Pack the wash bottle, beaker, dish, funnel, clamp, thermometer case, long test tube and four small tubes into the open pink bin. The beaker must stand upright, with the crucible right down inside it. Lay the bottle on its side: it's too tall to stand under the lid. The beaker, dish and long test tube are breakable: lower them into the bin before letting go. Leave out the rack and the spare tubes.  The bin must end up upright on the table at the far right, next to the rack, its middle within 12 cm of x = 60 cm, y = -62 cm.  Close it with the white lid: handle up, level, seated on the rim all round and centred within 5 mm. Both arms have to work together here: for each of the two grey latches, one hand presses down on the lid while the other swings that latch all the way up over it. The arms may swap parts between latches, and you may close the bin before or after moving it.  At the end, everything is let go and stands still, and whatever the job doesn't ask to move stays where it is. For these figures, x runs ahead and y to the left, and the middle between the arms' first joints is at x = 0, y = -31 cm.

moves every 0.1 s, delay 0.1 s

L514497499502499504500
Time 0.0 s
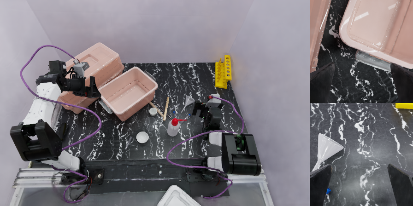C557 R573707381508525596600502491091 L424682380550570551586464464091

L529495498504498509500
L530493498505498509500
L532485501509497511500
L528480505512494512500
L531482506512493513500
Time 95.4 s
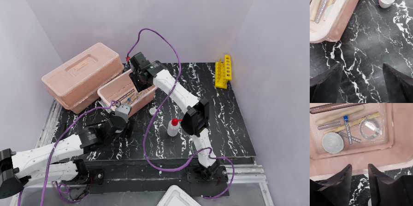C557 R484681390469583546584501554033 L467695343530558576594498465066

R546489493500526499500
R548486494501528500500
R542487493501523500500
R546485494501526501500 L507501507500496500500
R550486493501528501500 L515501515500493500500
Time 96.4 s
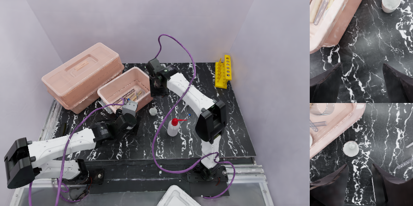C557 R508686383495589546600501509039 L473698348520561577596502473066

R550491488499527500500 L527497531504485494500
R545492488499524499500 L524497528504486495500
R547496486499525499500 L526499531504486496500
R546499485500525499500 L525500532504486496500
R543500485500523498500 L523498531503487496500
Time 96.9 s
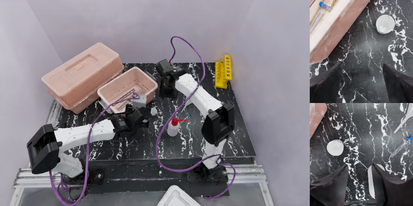C557 R521687380505591542599502485039 L484699358511559580599500486066

R545502486500525498500 L523501533502488497500
R545505487501526499500 L521503533502489499500
R542507487501524498500 L517504532501490500500
R541512487502524498500 L515508533501491501500
R538515490504524498500 L513511532500492501500
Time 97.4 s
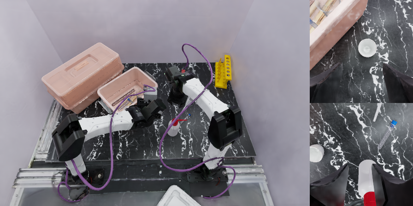C557 R533694375515593535592500461039 L496699369506556582600496496066

R536515491504523498500 L511510529500493501500
R536517492505523498500 L506517522500494501500
R535518494506523498500 L498523513500495502500
R533518494506522498500 L495525509500495502500
R529517497506519497500 L495525509501496501500
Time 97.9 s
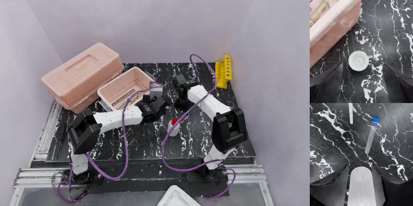C557 R543705370522593529581498442039 L502703376502557582600497499066

R524514501506516497500 L494526508501496500500
R521512502506513497500 L493526507501496500500
R520509502505512497500 L492525506500496501500
R518503502504510497500 L492520506500496501500
R515502503504508496500 L492515506501496501500
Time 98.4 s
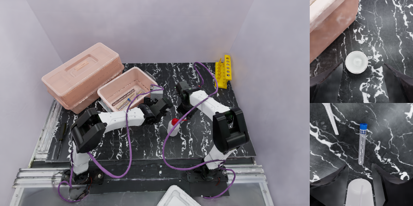C557 R548713369525593527573500432039 L503708376502557582600497500066

R514503503503506496500 L491513506501496501500
R514506502502506495500 L491512505501496501500
R514507501501505495500 L490513505500497501500
R514508500500505495500 L490513504500497502500
R514510500499505495500 L491512504500497502500
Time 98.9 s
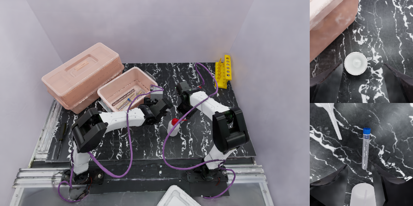C557 R547715371525592530572503431039 L502710377501556583600496501066

R515509499499505495500 L495507503
R515506498499505495500 L498502502
R515503497499505495500
R515501496499505495500
R515501496499505495500
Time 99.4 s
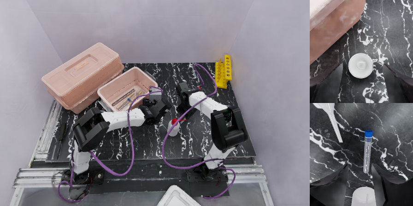C557 R547717371525592530572503431039 L501712378499556583600498503066

R515501496499505495500
R514501496499504495500
R510501495499503496500
R506501495499502498500
R502500496
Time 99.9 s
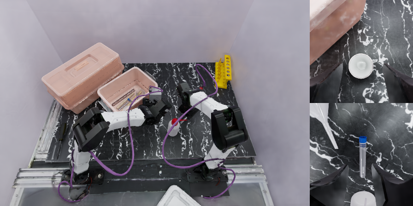C557 R550717371529591530569501428039 L501712378499556583600498503066

R500499498
hold
hold
R499498501
R499498501
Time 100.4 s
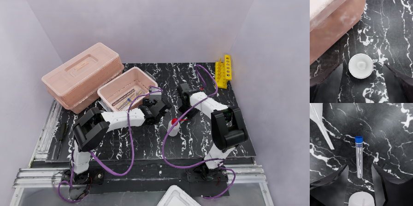C557 R551718370530591528569500427039 L501712378499556583600498503066

R499498501
R499498501
R499498501
R499499501
R499498501
R499499501
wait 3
L500505499
L500509499
L500512500
L502510501
L504510502
L504512502
L504514502
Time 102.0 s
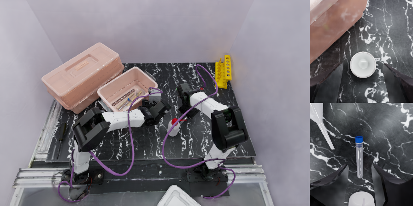C557 R551717370530591529568500427039 L500714377498557582600498503066

L503516502
L503516502
L503514501
L503511502
L503509502
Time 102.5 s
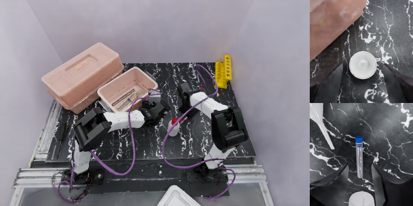C557 R551717370530591529568500427039 L500716377498556583600498503066

L503509501
L503509501
L502509501
L501505500
L501501500
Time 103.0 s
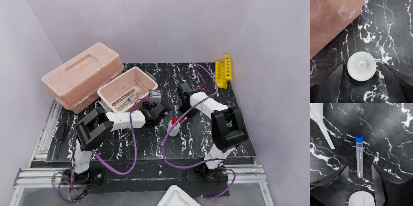C557 R551717370530591528569500427039 L500719378498556583600498503066

hold
hold
hold
hold
L501499500499500499469
L501499500499500499469
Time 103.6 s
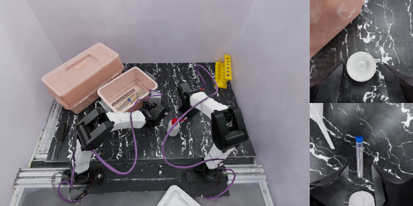C557 R551717370530591528569500427039 L500719378498556583600498503061

L501499500499500499479
L501499500499500499492
L501499500499500499492
L501499500499500499492
L501485500
L501471499
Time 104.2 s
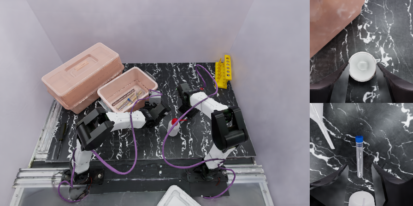C557 R551717370530591528569500427039 L500719378498556583600498504044

L503450500
L505431501501500499490
L508415502503499499490
L508409500503499499490
L504414498502499502490
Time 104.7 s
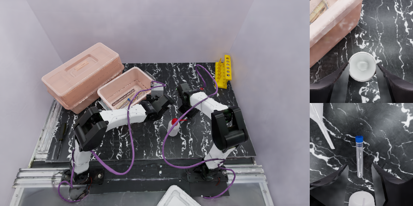C557 R551717370530591528569500427039 L504703380499557582600497504044

L499423495501499505490
L489437501501505506490
L482452508500512507490
L473479515499520509490
L469483522499526506490
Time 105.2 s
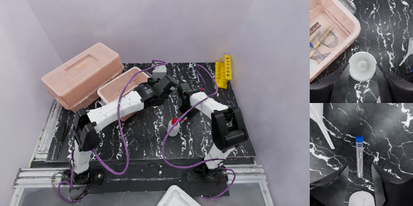C557 R551717370530591528569500427039 L505676383503555583600495499044

L470483524501530501490
L480481525503533497490
L490486523504536496490
L494494521505538496490
L496505518505538497490
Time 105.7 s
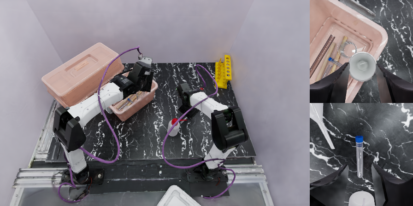C557 R551717370530591528569500427039 L488677394522561576596498473044

L496510516506538497490
L498512514508537496490
L502510512509535496490
L506507508510530496490
L512507507509524496490
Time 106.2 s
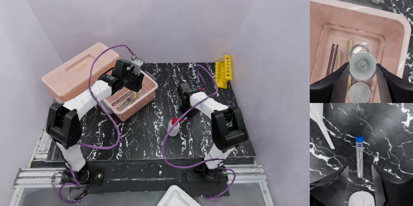C557 R551717370530591528569500427039 L478687400546563563583496444044

L514510506508519497490
L513514506506515497490
L510514506505512498490
L509510506505509498490
L509507505505507498490
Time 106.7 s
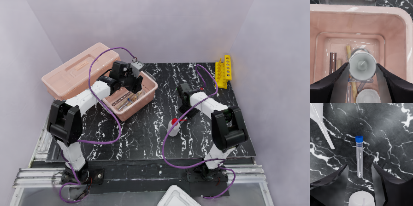C557 R551717370530591528569500427039 L479693402557560557573496431044

L510506504505506498490
L510507504504505498490
L510509505504505498490
L509508504504505498490
L508505502504505498490
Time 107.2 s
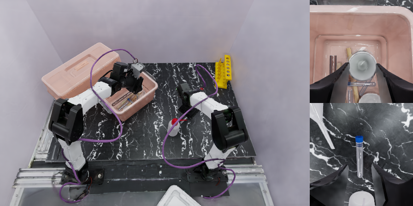C557 R551717370530591528569500427039 L480695404558559556572497430044

L508501501504504498490
L508499502504504498490
L508498502504504498490
L507499501503504498490
L507500501503504499490
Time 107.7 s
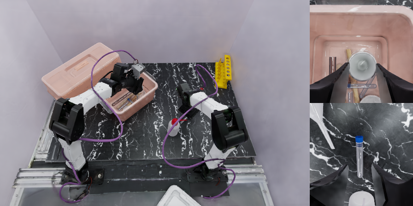C557 R551717370530591528569500427039 L480696404559558557571497430044

L505501500502503499490
L504501499
L502501499
hold
hold
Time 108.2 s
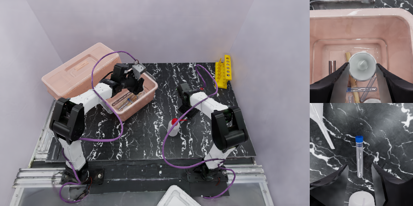C557 R551717370530591528569500427039 L481696404561556556569498428044

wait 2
R499507498499498499500 L497507499
R498515497498497499500 L494515498499500501490
R498520497498497499500 L495521498498500501490
R499523498 L496523499
R498523500 L497519502
R498523500 L497517502
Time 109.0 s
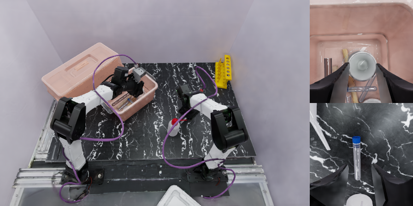C557 R551720369530591528569500428039 L481703403561558555568497427044

R498522499 L498513503
R498520499497498499500 L498512503
R498517500497498499468 L498508503
R498514500497498499468 L497504503
R498511500498498499478 L496504502499499501514
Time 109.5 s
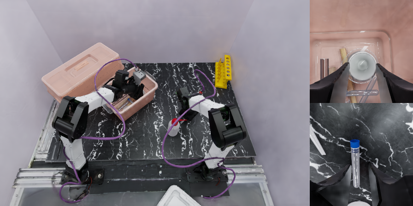C557 R551725369530591528569499428020 L481707403561557555568498427044

R499511498497498499500 L496504501499499501510
R499511497497498499500 L496504501499499501508
R499511497497498499500 L496504501
R499497498498499499490 L496504501
R500483500 L496504501
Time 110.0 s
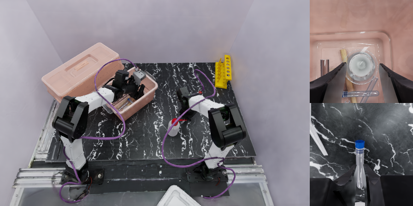C557 R551725370530591528570500428011 L481707403561556555568498427053

R498466502500498500491 L495490497
R496449506502496502491 L495475492
R491434510503490506491 L491456478
R487423510503484509491 L487438465498499502500
R480423509502478509491 L485423456
